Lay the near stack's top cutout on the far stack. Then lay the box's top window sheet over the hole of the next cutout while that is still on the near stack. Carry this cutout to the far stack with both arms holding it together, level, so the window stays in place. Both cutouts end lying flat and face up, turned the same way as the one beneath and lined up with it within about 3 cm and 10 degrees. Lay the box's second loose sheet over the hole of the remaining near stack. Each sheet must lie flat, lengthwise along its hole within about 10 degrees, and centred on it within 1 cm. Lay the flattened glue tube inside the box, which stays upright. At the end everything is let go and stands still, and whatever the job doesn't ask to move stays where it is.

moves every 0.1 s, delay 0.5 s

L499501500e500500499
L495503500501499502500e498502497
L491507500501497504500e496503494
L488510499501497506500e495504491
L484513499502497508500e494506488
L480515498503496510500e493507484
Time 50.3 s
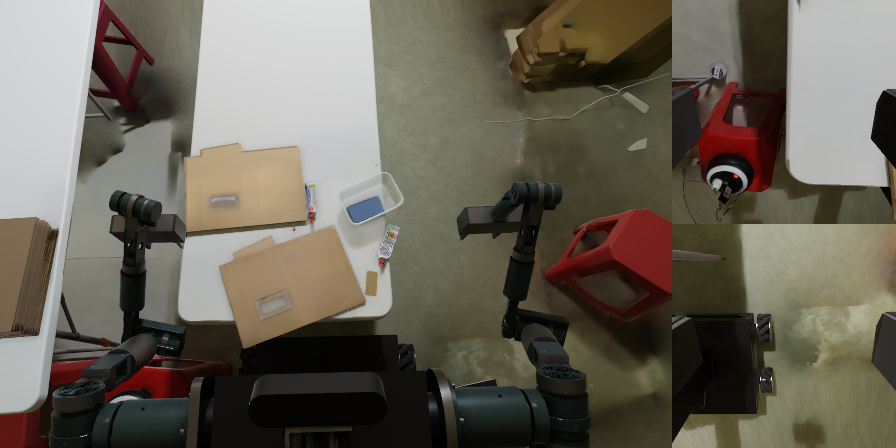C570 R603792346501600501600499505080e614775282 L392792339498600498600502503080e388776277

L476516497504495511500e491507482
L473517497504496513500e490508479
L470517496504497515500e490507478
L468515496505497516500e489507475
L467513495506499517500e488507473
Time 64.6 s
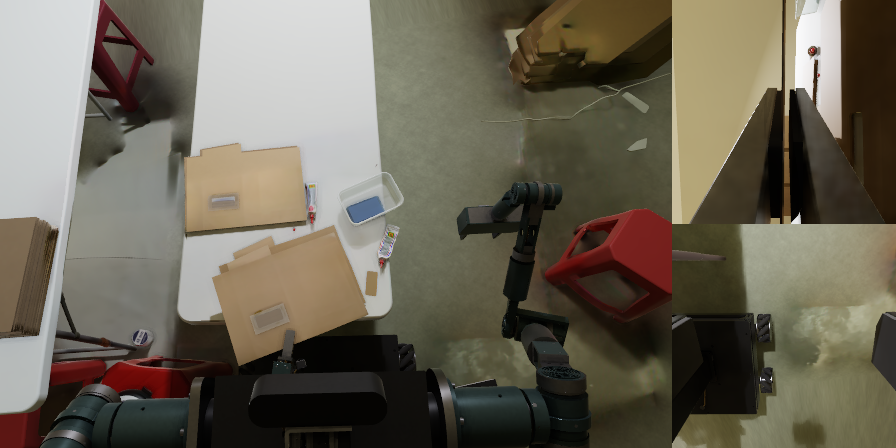C570 R603792346501600501600499505080e614775282 L477803284513500599500600500002e394773182

hold
R495500503500498500500 L497498505
R489500506501496501500 L494497510
R488500507501495502500 L493496511501501500499
R489500506500495501500 L494497510
R490500505501496501500 L494498510500501500499e497499499
R490500506501496501500 L494498512e496498499
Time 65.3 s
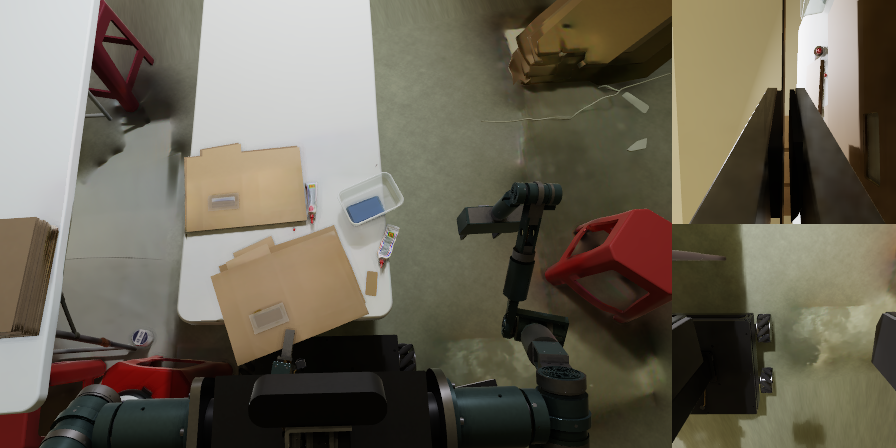C570 R603792346501600501600499505080e613775282 L477800284513500599501600500002e393772181

R490500506500495501500 L492499513500501500499
R489499505501495501500e503497504 L493499512
R490499505501496501500e503497503 L493499512
R491500506500496501500 L494499512500501500499
R490500506500496501500 L494498512
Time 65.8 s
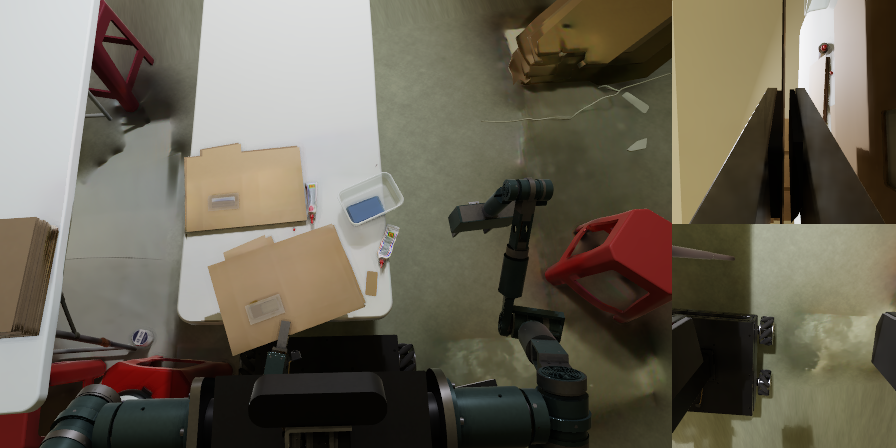C570 R597793349499600502599501513080e611774284 L474798289515500599500600500002e390772182

R493500504501497500500 L495499508
R493500503501497500500 L495500508500501500499
R492500504500496501500 L494500511
R491500505500495501500 L493499513e496500502
R490500506501495501500 L493499512500501500499
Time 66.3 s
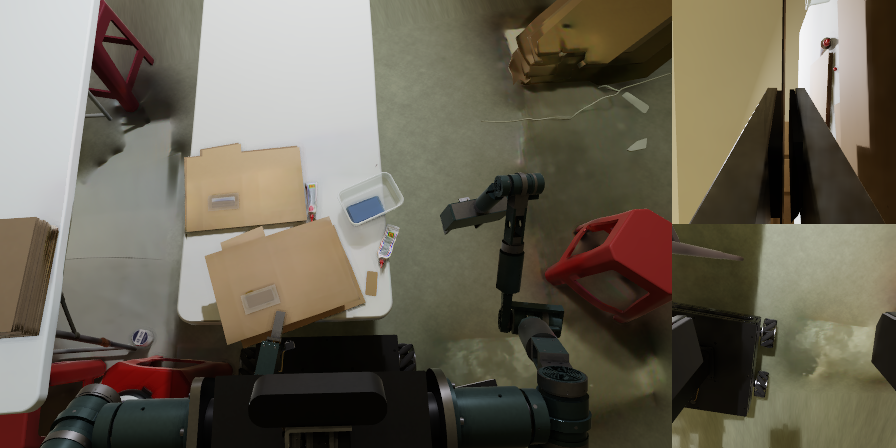C570 R591792352497600502598503522080e611773286 L470798296517500599500600500002e387773184

R490500505501496501500 L493499512
R491500505500496501500 L493499512501501500499
R491500505500496501500 L493499512501502500499
R493500503501497501500 L496500509
R493500503501497501495 L496499509
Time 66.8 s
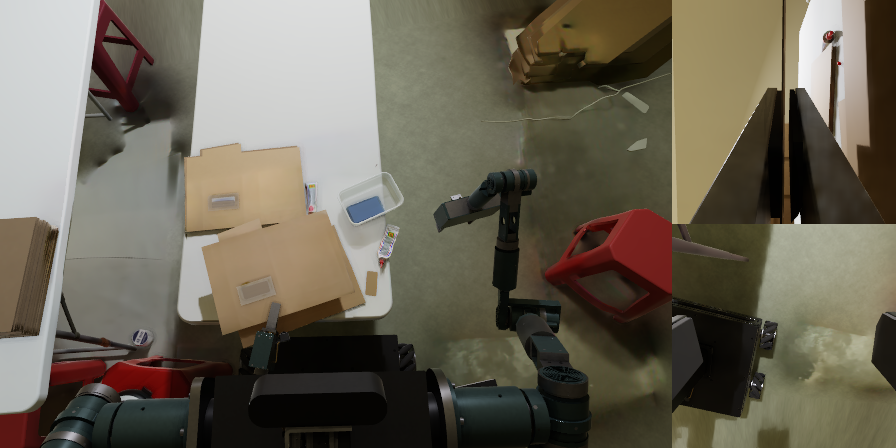C570 R587792354495600503596503529080e609772288 L467798301518501598500600500002e384774186

R492500504500496501495e502497504 L494500511
R491500505500495501500e502496504 L493500512500501500499
R492500505501496501500 L493499512
R492499505501496501500 L493499512500501500499
R491500505501495501500 L494499513
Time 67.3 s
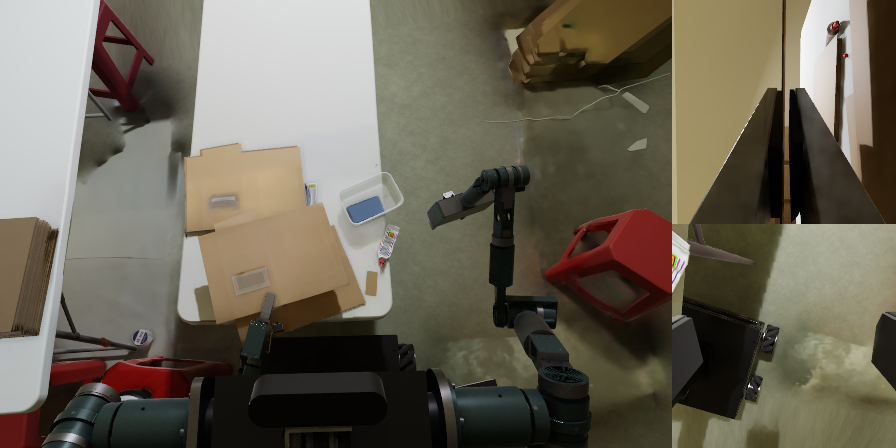C570 R582793356493600504593505536078e608771289 L463798307520500598499600500002e381775190

R491500505501496501500 L493499513500501500499
R494500503500497500500 L495499508e490502510
R494500503500497500500 L495499508500501500499e490502511
R492500504501496501500 L495500511
R492500504501496501500 L494499513501501500499
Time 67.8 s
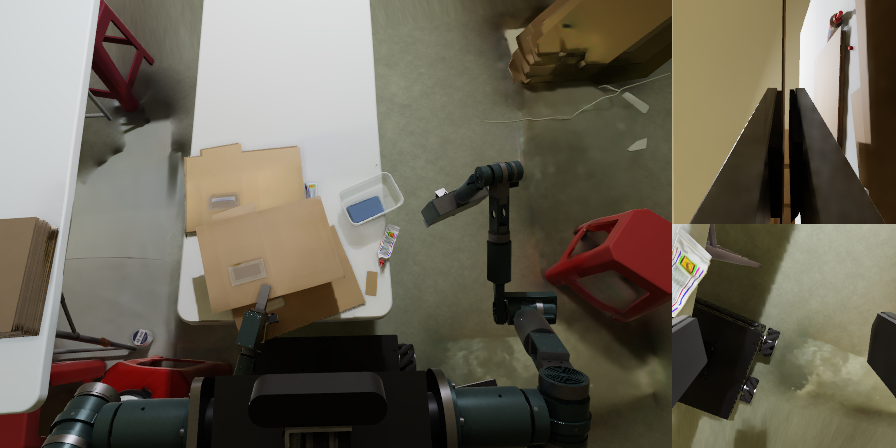C570 R577793359491599505590506543076e607770291 L460798313522500598499600500002e378776193

R492500504500496501500 L494499513501502499499
R491499505500495501500 L493499512
R491500505501495501500 L493499512
R492500504501496501500 L494499512500501500499
R495500503 L496500509
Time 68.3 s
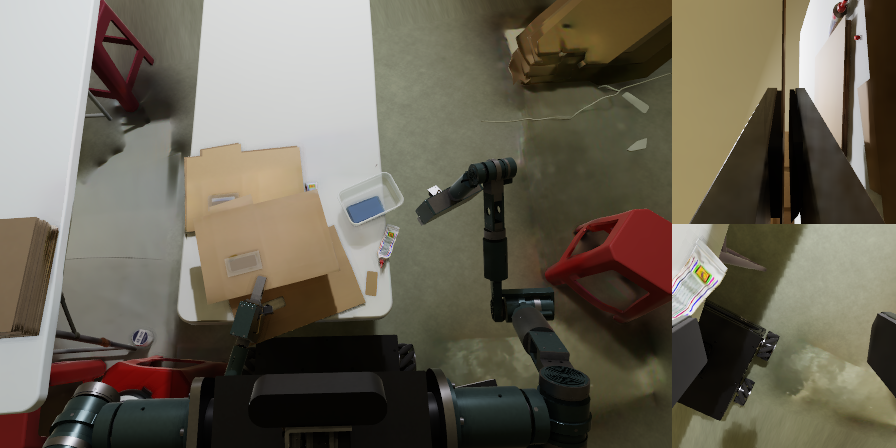C570 R573793361489599505587507550076e606769292 L457798319524500597499600500002e374777197

R494500503500497501500 L495499509
R492500504501495501500 L494499511500501500499
R492500504501496501500 L493500512
R493500504500496501500 L493500513500501500499
R493500504500496501500 L494499513e489500514
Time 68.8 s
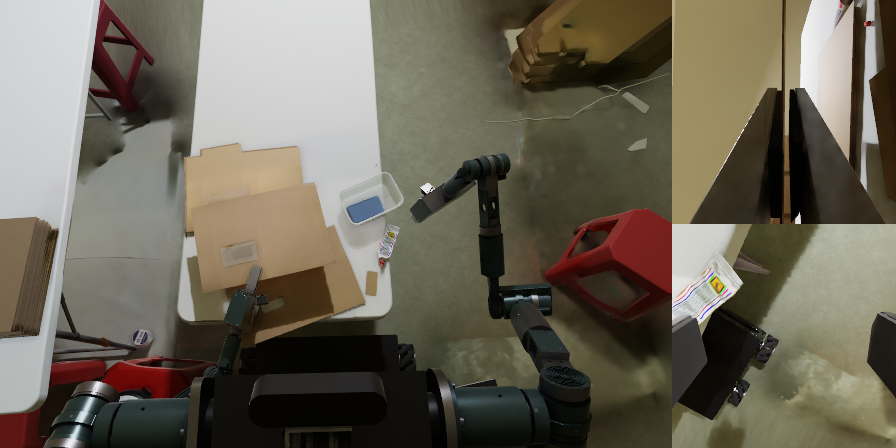C570 R569793363487599505582508556076e604768294 L453797325526500597500600500002e370777202

R492500504501496501500 L493499512500501500499e489499515
R492500504501495501500 L494499512
R494500502500497501500 L496499509
R495500502500497501500 L495499509500501500499
R493500503501496501500 L494500511
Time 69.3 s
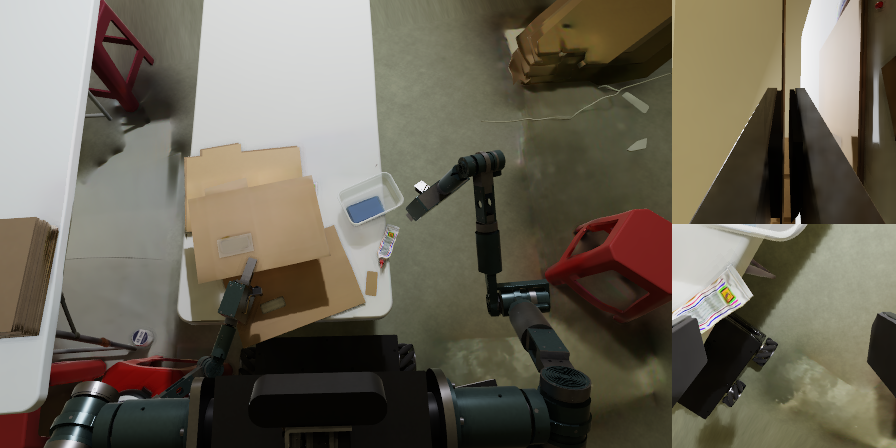C570 R565793365485599505578509562076e603767295 L449797331527500596500600500002e367777206

R493499504501496500500 L493500512501501500499
R493500504500496501500 L493500512
R493500504501496501500 L493499513500501500499
R493500503501495501500 L494499513
R493500503500495501500 L494499512500502500499
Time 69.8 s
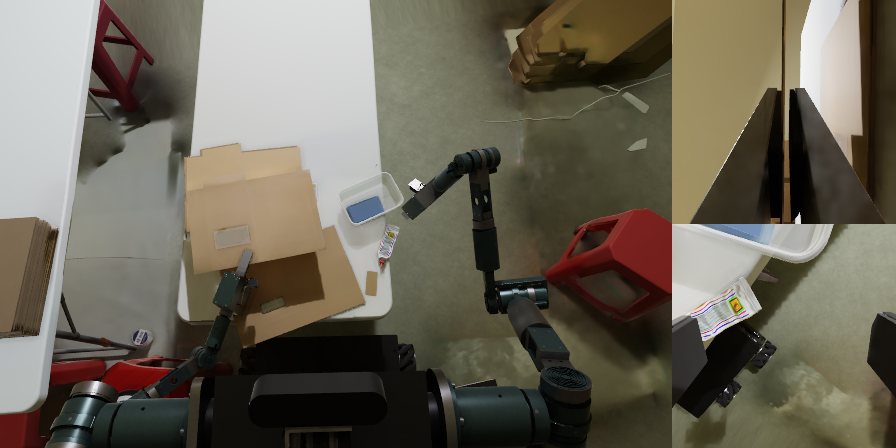C570 R561793367482598505573510568076e602766297 L447797337529500596500600500002e363777212

R495500503 L496500508e491497512
R495500503501497501495 L495500509
R494500503501496501495 L494499512
R493500503500496501500 L493499513500501500499
R493500503501496501500 L493500512
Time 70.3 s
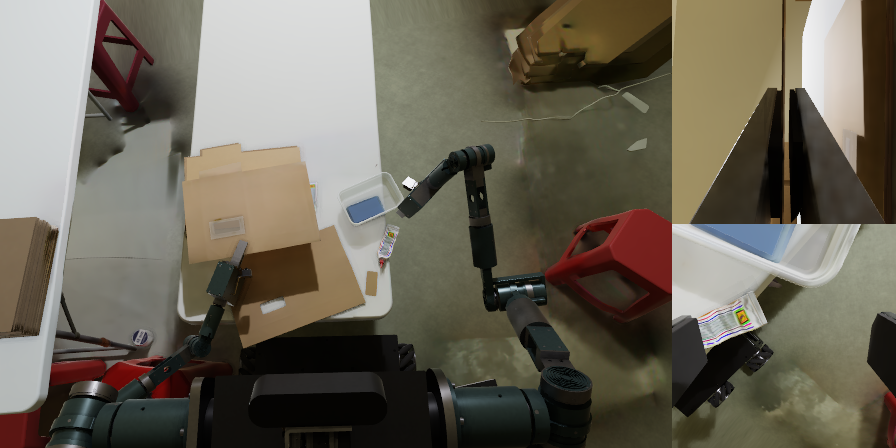C570 R557793369481598504566510574076e601765298 L443797343531500595500600500002e360776217

R494500503501496501500 L493499512500501500499
R493500503500495501500 L494499512
R493500503500495501500 L494499513501501500499
R495500502 L495499509e492496513
R496500502501497500500 L495499509500501500499
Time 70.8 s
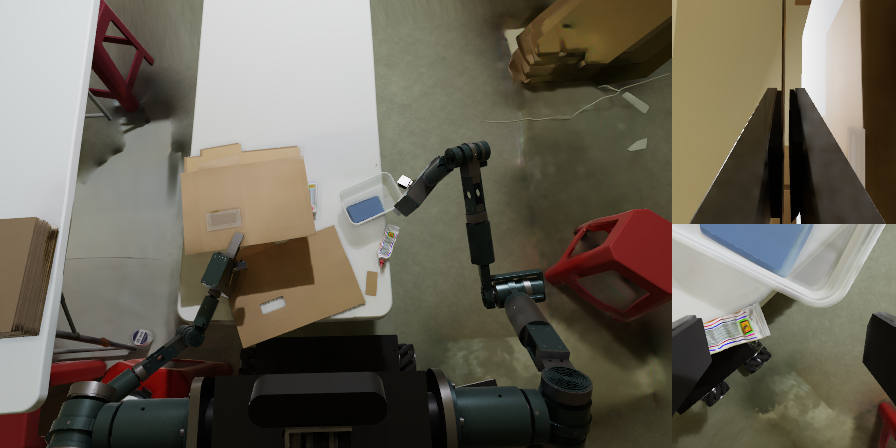C570 R554793370479598504561510578072e599763299 L439797349533500594500600500002e356775223

R495500503501496501500 L495500511
R494500503501496501500 L494500513500501500499
R494500502501496501500 L494499513
R494500502500496501500 L493499512500501500499
R494500503500496501500 L493500512
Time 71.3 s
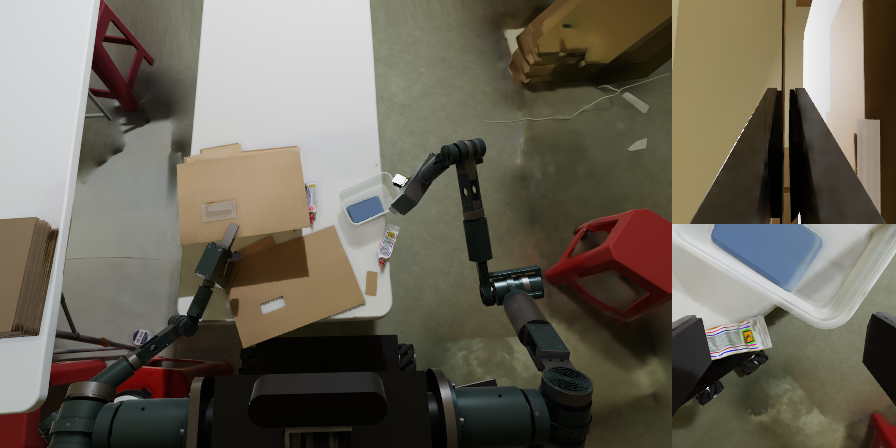C570 R551793372477597503555511583071e598762301 L436797355534500594500600500002e352773229

R494500503501495501500 L494500513500501500499
R495500502501497500500 L496499509
R492500503501495501500 L497500509499501500499
R488500505501491502500 L499502512
R489500505501491502500 L499501511498500500499
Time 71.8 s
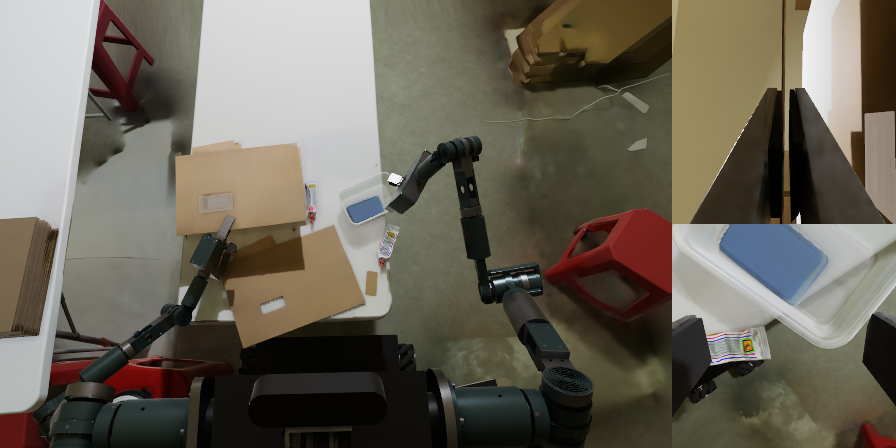C570 R548793373475597502548511587071e597761302 L432797361536500593500600500002e349771235

R489500505501490502500 L499504510495500499499
R488501505501490502500 L499507510493500498499
R492500503501494502500 L499504506495500498499
R493500502501494502495 L499504504495500498499
R491500503501491502495 L500508505492500498499
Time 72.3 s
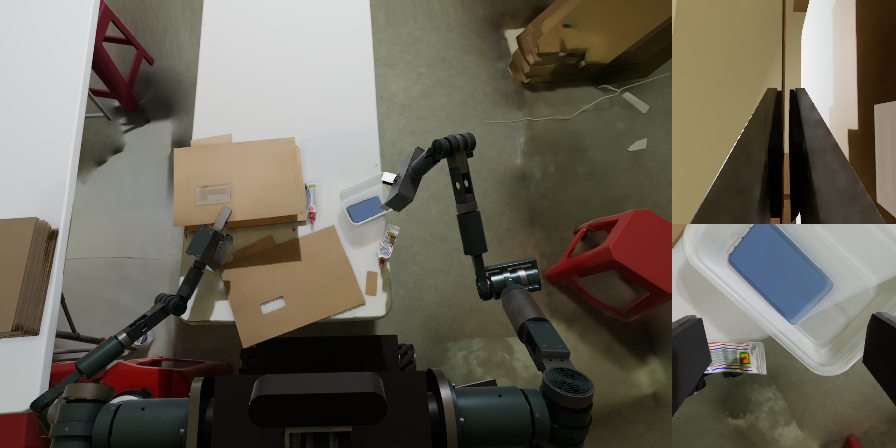C570 R543793375472596501537510592071e596759304 L430798367537502593500600498002e348770240

R491500503501491502500 L500508504492500498499
R492500503501492502500 L500506502494500498499
R492501503501492501500 L500504501496500499499
R493500503501493501500 L500503500497500499499e506505494
R493500502501493502500 L500502500496500500514
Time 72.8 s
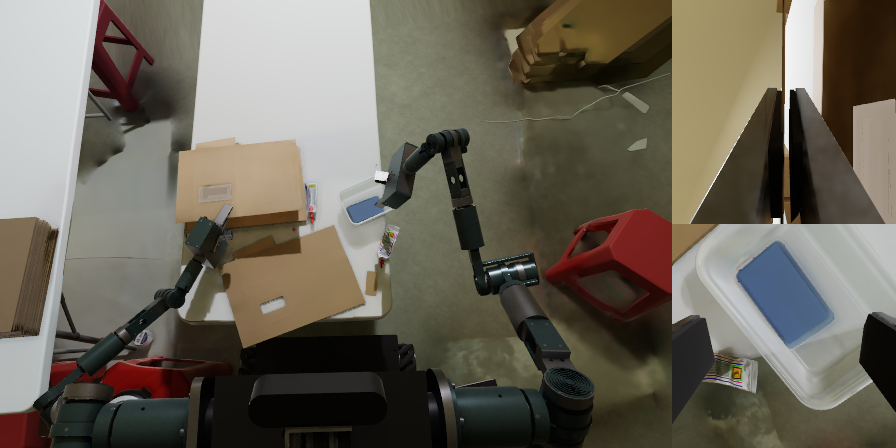C570 R538794377468595498521509597068e594756306 L430802371538512592504599486002e349771240

R493501502501493502500 L500502500495499500510
R494501501501493501500 L501502500493500499518
R495500501501493501500 L501503500491501500516e472476531
R494501502501493502500 L501503500491501501521
R494503502501493502500 L502503501492501501517
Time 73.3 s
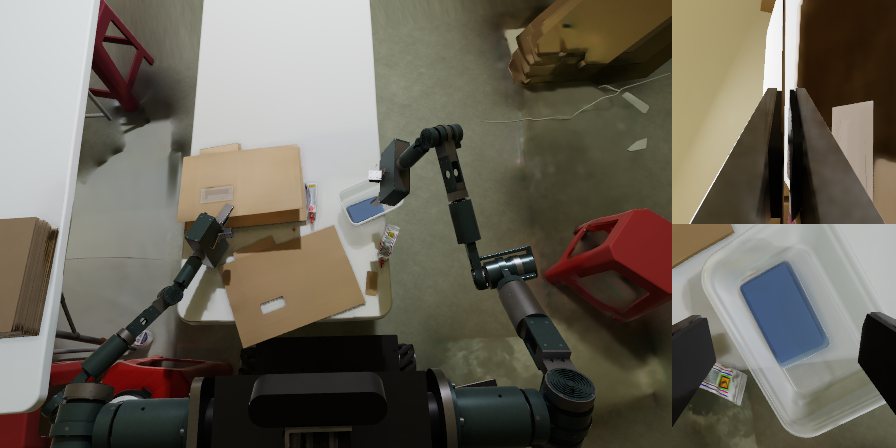C570 R533794378466594495505508600067e592753308 L430805372538520590506597476006e352772239

R495504501501494501500 L501503503492501500519
R496505500501494501500 L501503503492501501516
R496505500501494502500 L501502503494501501513
R496506501501494502500 L501501503496501500509
R496506501501494501500 L501500496
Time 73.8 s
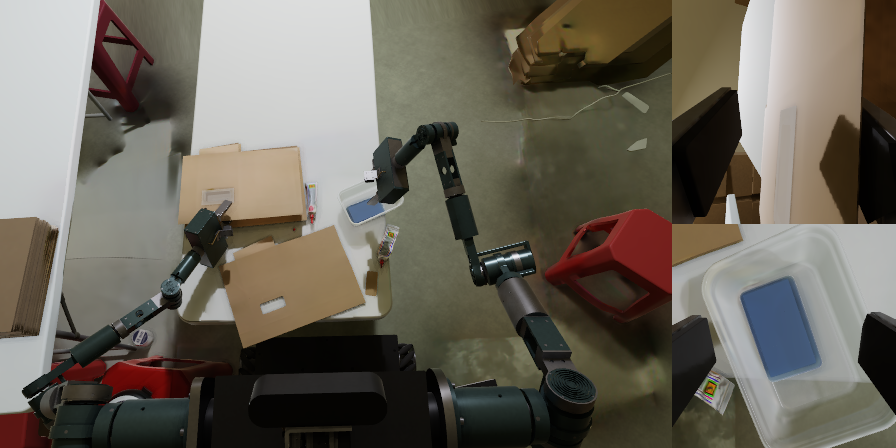C570 R530795379464593492491506599067e590750310 L430807372538533586507592461044e344765248

R496506501500494501500 L501499489
R498504500500497501500 L501500492e501506490
R499502500500499500500 L501500492e502507489
R499502500500498500500 L502500488
R499502500501497501500 L502501485
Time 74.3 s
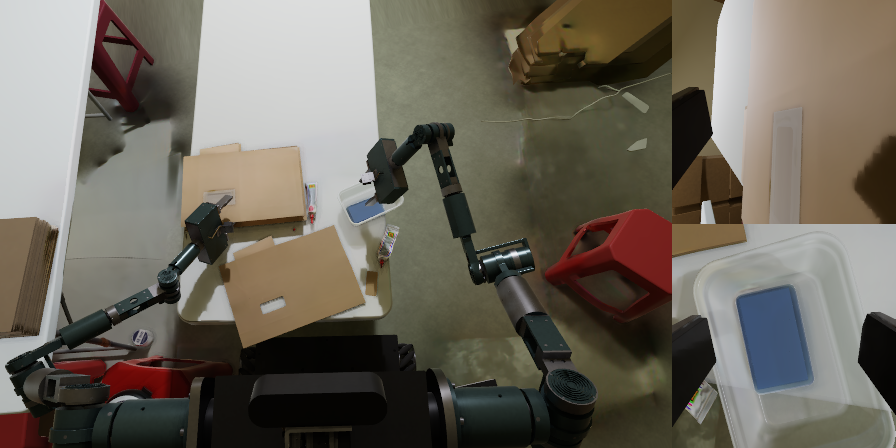C570 R528798379462592489479503598067e589749311 L430808373539543581507587451070e338757258

R498503500 L501501485
R499503500500498500500 L501501489
R499504501500497500500 L501498491506502503500
R498505501501496501500 L501495490512504507500
R497504500501496501500 L501494489511504506500
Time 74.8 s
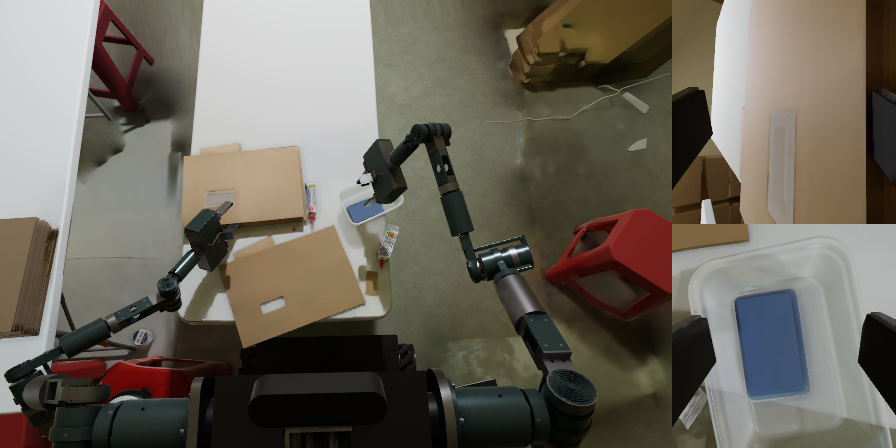C570 R526799379462591487474502596067e588747312 L431808367539543581507587451070e338758254

R498504500500497501500 L501492490510503505500
R499502500500497501500 L499493493508502505500
R499502500 L500492493506502502505
R499502500500499500500 L501489494507501500505
R499501500500498500500 L500490494506501500500
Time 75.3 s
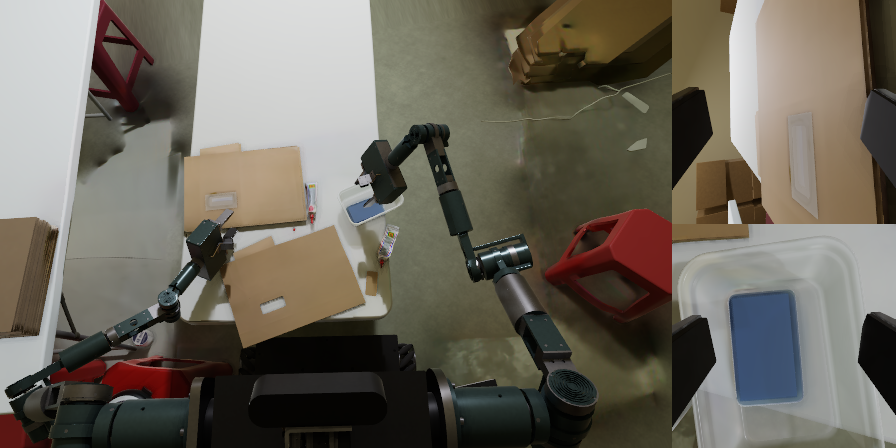C570 R526802380461591486468501595067e587747312 L431806361540536584498592461070e339761246

R499501500 L500491495505501501500e501501489
L500494497504500501500
L500494498502500499500
R500501500501499500500 L500493498502500498500
L500492498502500498500
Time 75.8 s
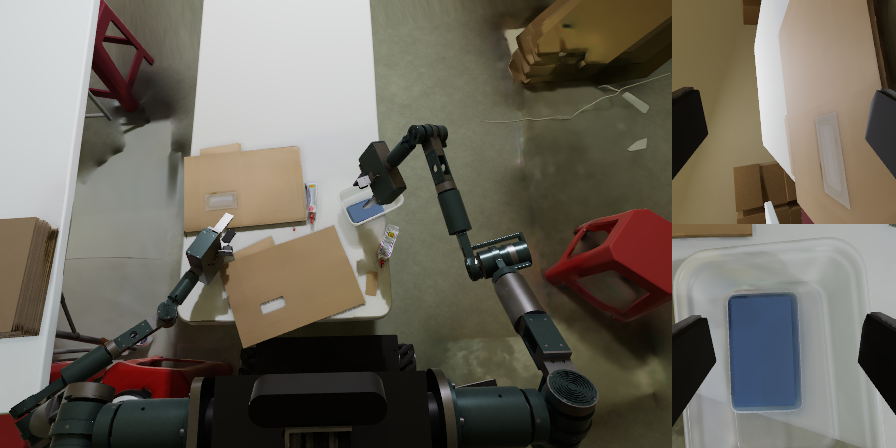C570 R525803379461591484464501593067e586746312 L432801357541526587491597476075e341764236

L500493498502500499500e497497500
L500494498502500499500e496497502
L500495498
L500495499502500499500
R500501500500499501500 L501495499
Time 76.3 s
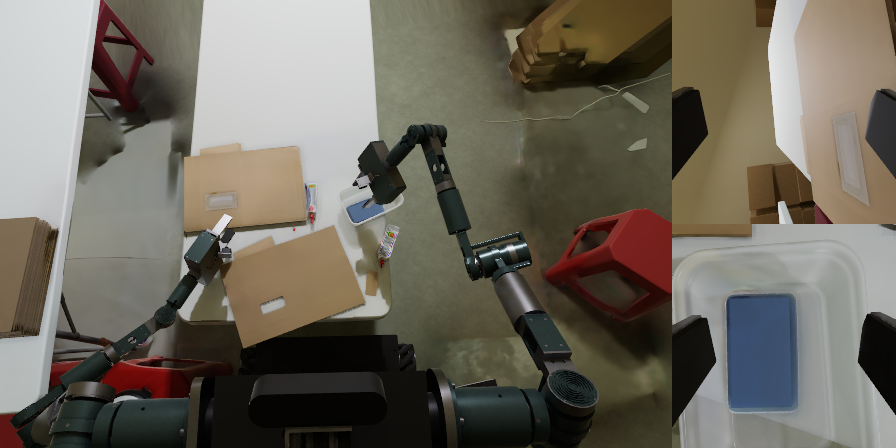C570 R524803379461591484463500593067e586745313 L432797356542520588491598482075e342765232

L500496499
L500496499501500499500
L500496499
L500497499501500499500e496496504
L501497499e496496505
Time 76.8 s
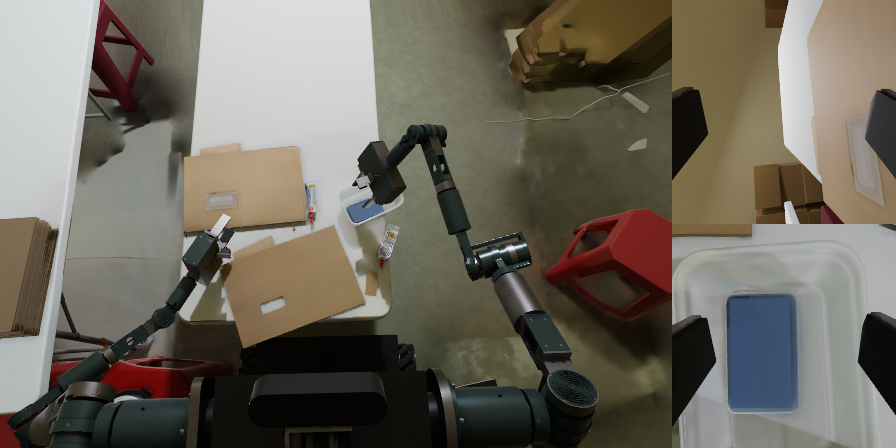C570 R524803379461591484462500593067e586745313 L432793355543516589493599486075e341764232

L501498499
R499500501 L500498499
R499500500 L500497499501500500500
L500497500
L500498500501500499500
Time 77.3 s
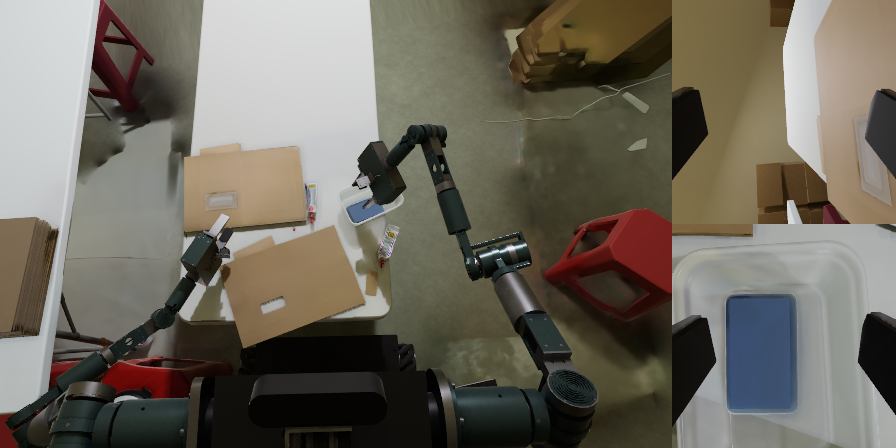C570 R524803379461591484462500592067e586745313 L432791354543514589494599487075e341764231

L500498499
L500498499
R500500500 L500497500e496496505
L500497500501500499500e496496506
L501497499
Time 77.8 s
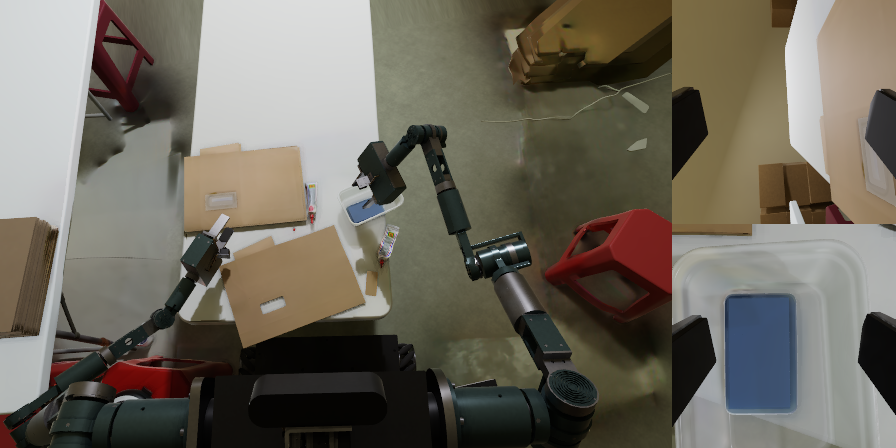C570 R524804380461591484462499592067e586745313 L433790354543513589494599489075e340763232

hold
hold
hold
hold
hold
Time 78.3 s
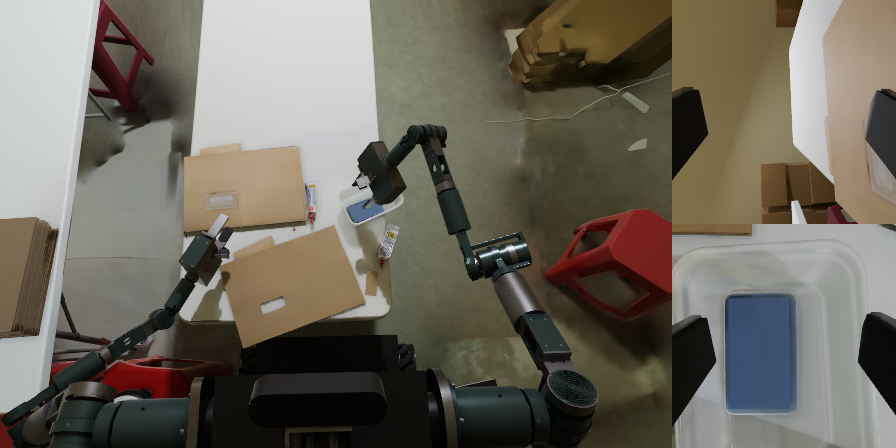C570 R524804380461591484462499592067e586745313 L432789354543511590495599490075e339762232

L504503494e503504496
L514512479500499498500e513512483
L527521459499497495500e525522466
L537524441497495493500e538526449
L543519429496493492500e548523434
L543508424496490491500e558515422
L539494426497487491500e566502417
L531482434497484492500e569489419
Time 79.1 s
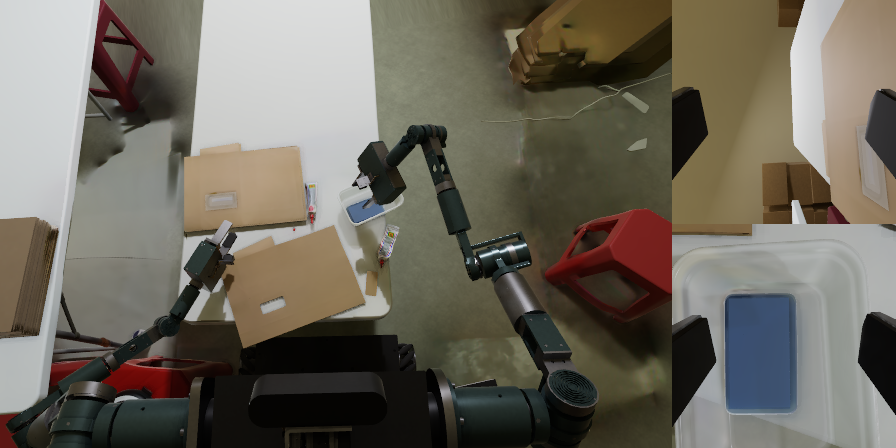C570 R524804380461591484462499592067e586745313 L437791347542509590497600491075e344765226

L521474445497483494500e568477427
L512471457497483496500e563469438
L505473469497484497500e555467452
L501478479498487499500e542472467
L499487489499492500500e525482482
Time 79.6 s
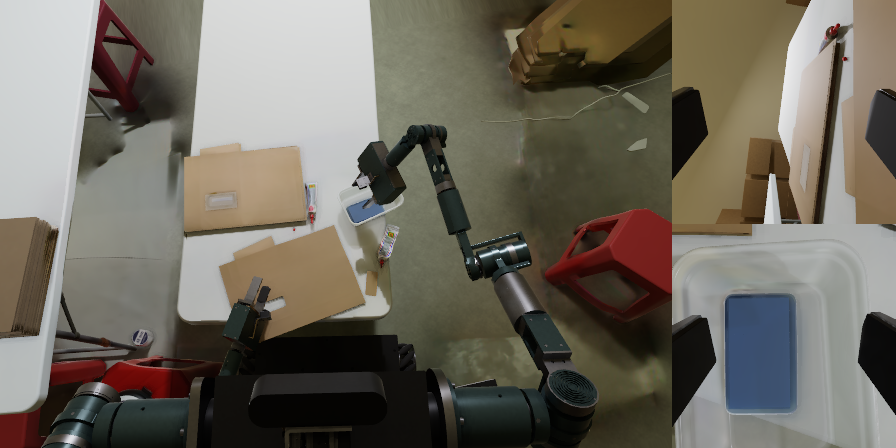C570 R524804380461591484462499592067e586745313 L459794311526507596514598489075e372772192

L499496496499497500500e509493493
hold
hold
hold
hold
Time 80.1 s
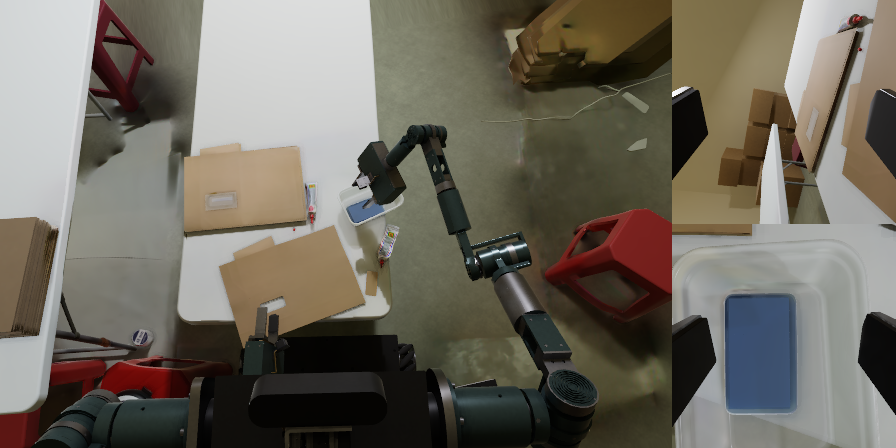C570 R524804380461591484462499592067e586745313 L464780292499509600522597491075e401759166

L504506498500501500500e498503503
L513520492499503501500e493511509
L521537485499506504500e488519518
L522551481499509506500e483524524
L517562480499509508500e481526529
L506565482500507510500e481525532
L497560487500506510500e482522531
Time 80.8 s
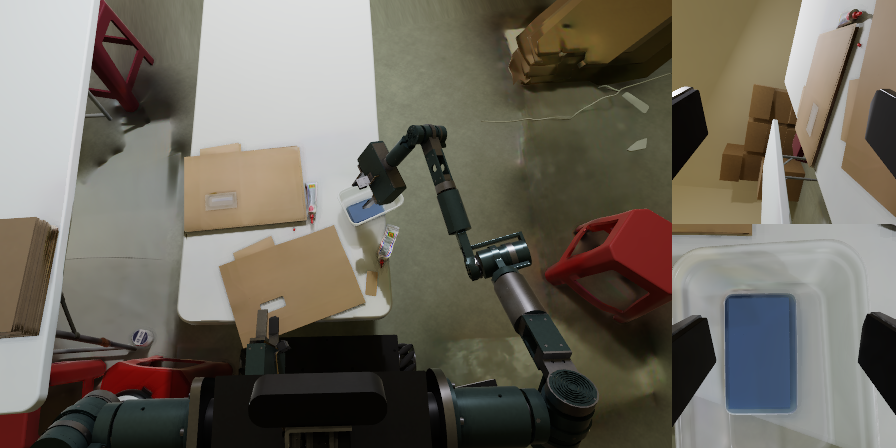C570 R524804380461591484462499592067e586745313 L466782291498510599521597491075e402759166

L491549492500505509500e485516525
L492529497501503506500e491509516
L497510500e497504506
hold
hold
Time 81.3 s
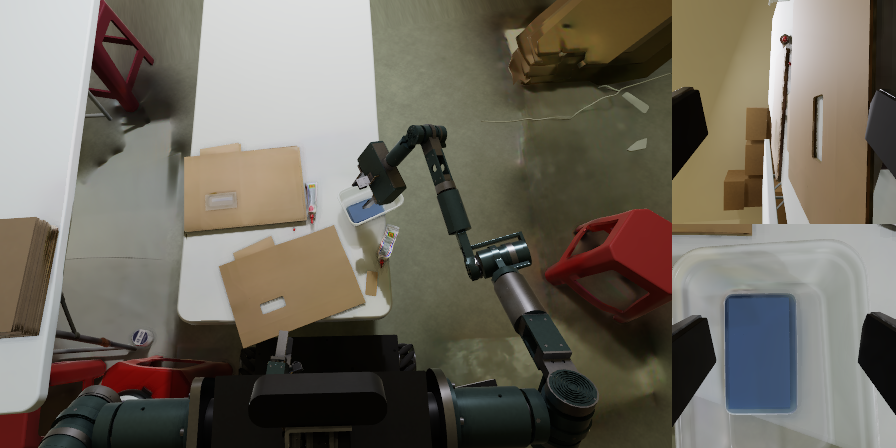C570 R524804380461591484462499592067e586745313 L473812281510513599506599486075e394770178

hold
hold
R501512499e498500500
R502533497498500499500e496502498
R503536494497501499500e495501499
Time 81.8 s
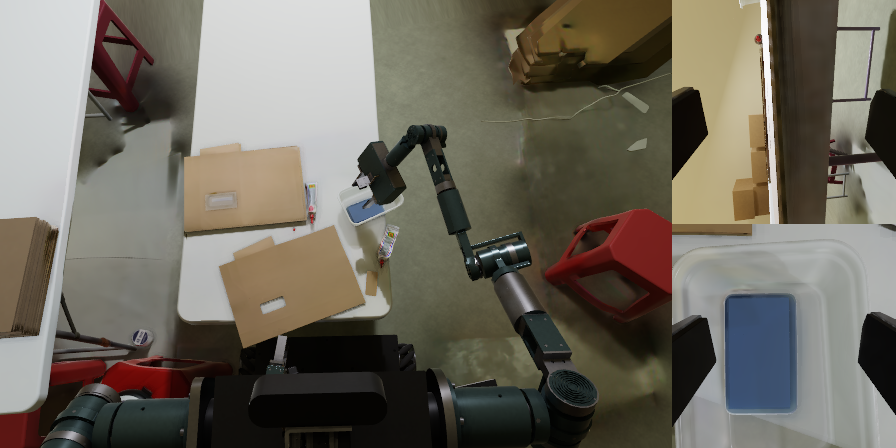C570 R524804380461591484462499592067e586746313 L470823280512514598498599486075e390774184

R501516495e498501499
R500503499
hold
hold
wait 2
R500505500 L500504499
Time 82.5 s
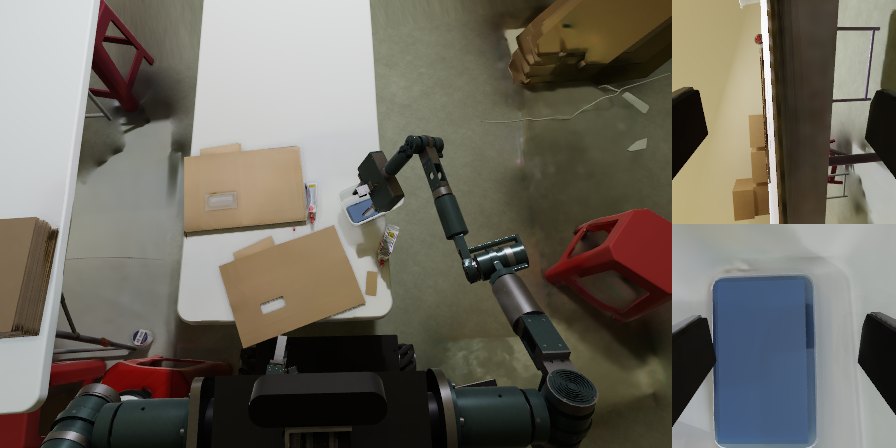C570 R525815378461591482463502593067e585747312 L470823280512514598498599486075e390774185

R500510501 L500508500
R499508501 L500506500
R499505501 L500505500e505498495
R500505500 L500506500e506497494
R500504500 L499504500
R500503500
R500501500500499500475
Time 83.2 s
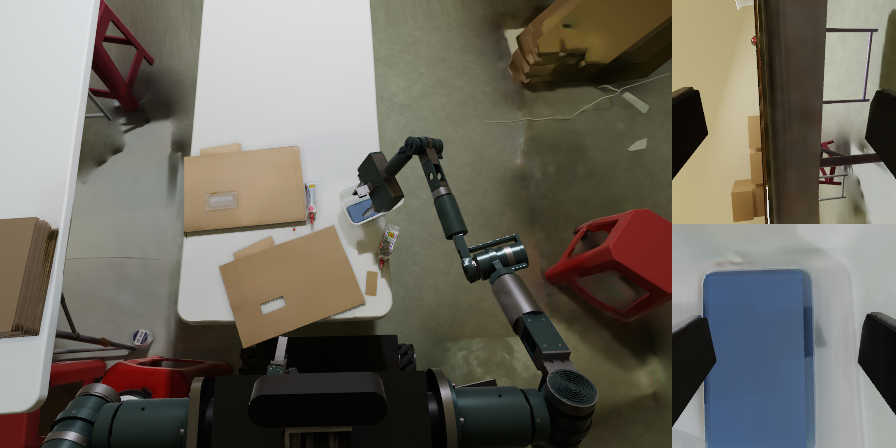C570 R525817378461590482463502593067e585746312 L470825279513514598498599486075e390774185

R500500500500499500475
R500500500500500500492
hold
hold
hold
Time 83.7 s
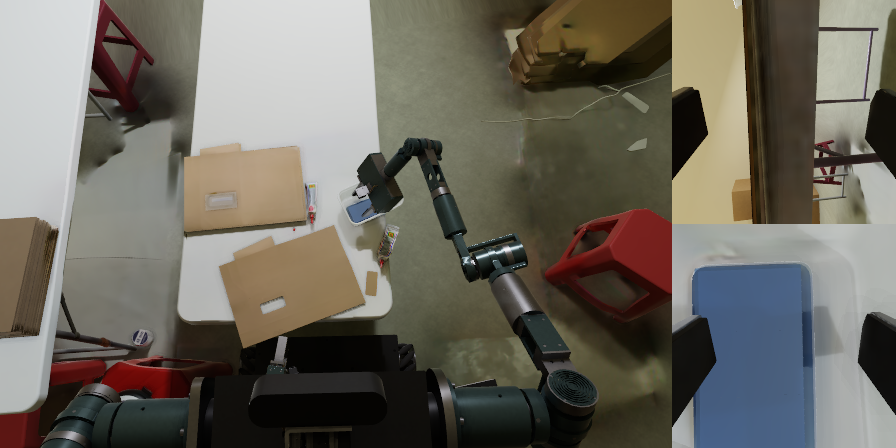C570 R525819379461590482462502593058e584746312 L470826279513514598498599487075e391774184

hold
R499497501
R499495503
R499496502
R499496501
R500496500 Le503497495
R500496500 Le503497495
R501498499
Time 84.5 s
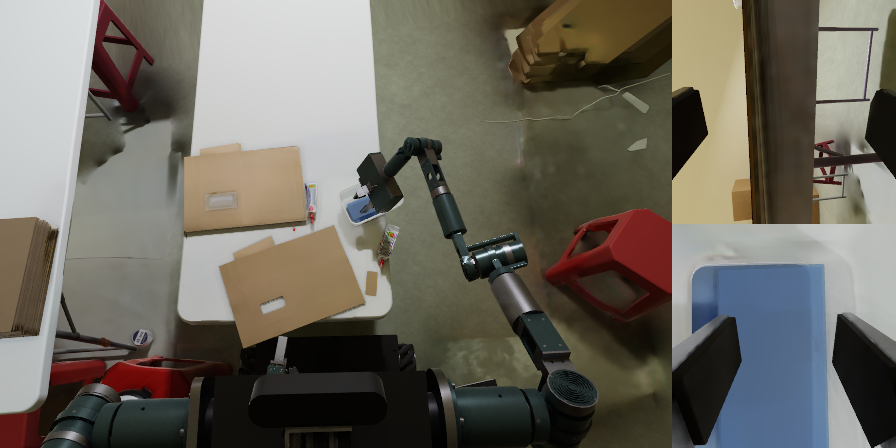C570 R525819379461590482462502593042e584745312 L470826279513514598498599487075e392774184

R501499497
R501500496
R502501497
R501501498
R500500499500500500526
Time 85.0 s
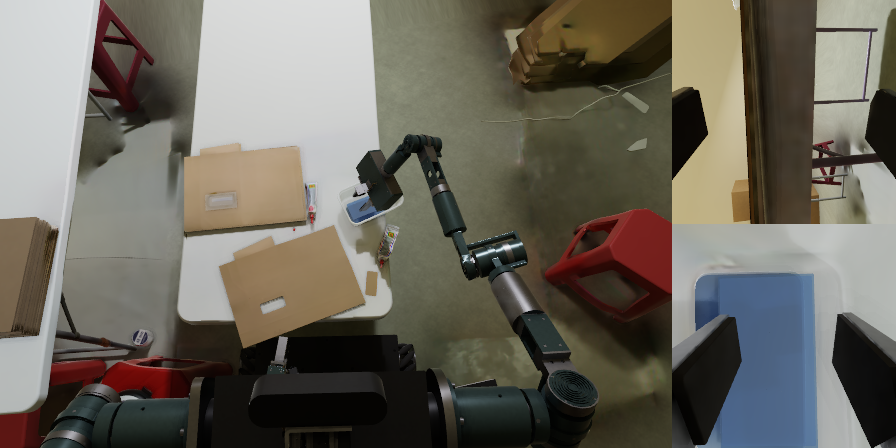C570 R524816379461590482462502592042e584745313 L470827279513514598498599486075e392773183

R500500499500500500526
R500500499500500500506
hold
hold
hold
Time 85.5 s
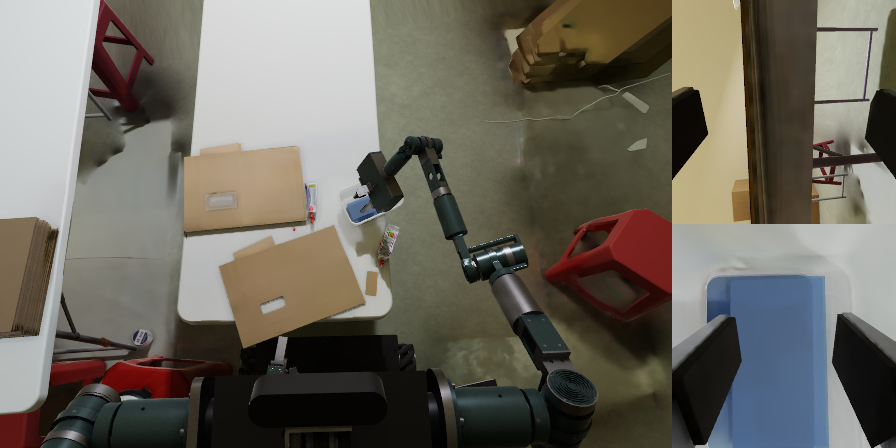C570 R525816378461590482462502592052e585747312 L470827279513514598498599487075e392773183

R500501500
R500502500
R500503500
R500503500
R500502500
R500502500
R500502500
R500502500
R500503500
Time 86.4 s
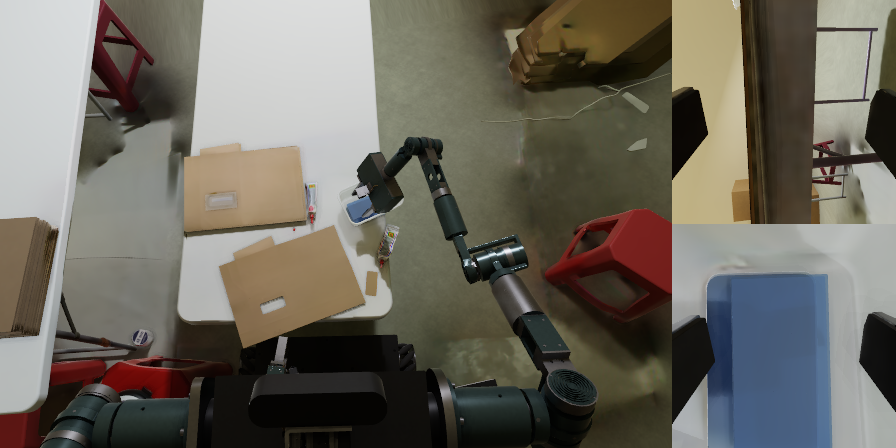C570 R525817378461590482462502592068e585747311 L470827279513514598498599486075e392773183

R500503500
R500502500
hold
hold
hold
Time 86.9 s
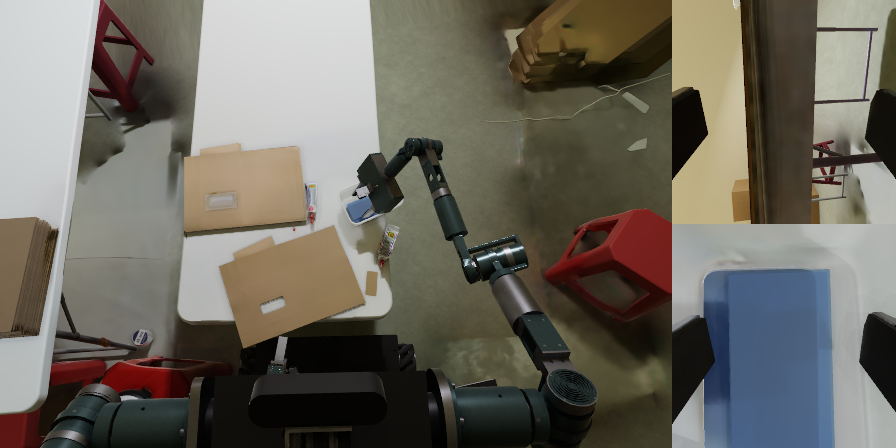C570 R525818378461590482462502593068e585747311 L470827279513514598498599486075e392773183

hold
R500501500
R500502500
R500501500500500500480
R500500500500500500480
R500500500500500500494
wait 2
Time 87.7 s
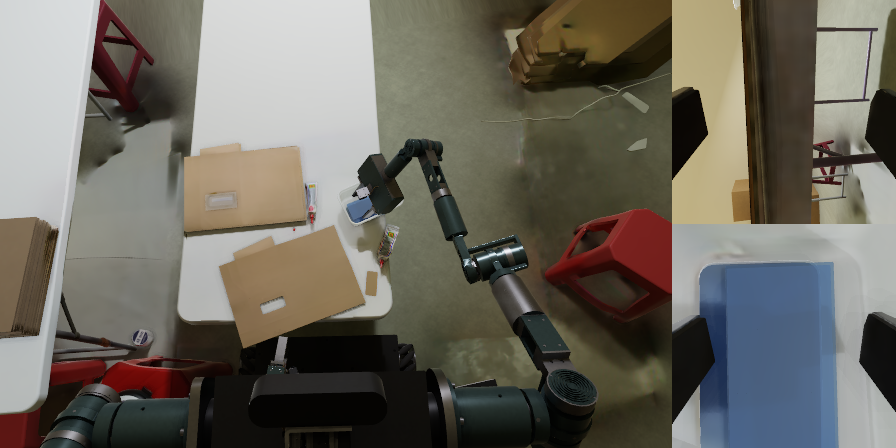C570 R525819378461590482462502593068e585747311 L470827279513514598498599486075e392773183

hold
R502498501
R504496502
R504492502
R503488501
R503487501
R503487501
R502490501
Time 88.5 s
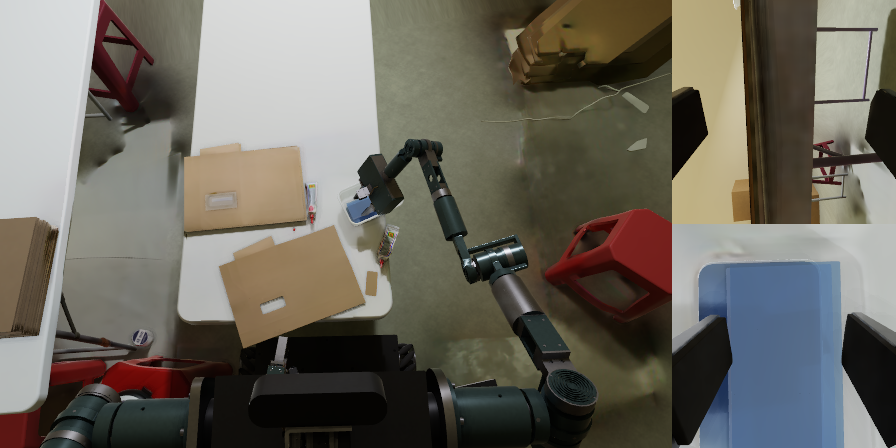C570 R525819378461590482462502592051e585747311 L470827279513514598498599486075e392773183

R501490501
R501487501
R500486501
R500486501
R500487501
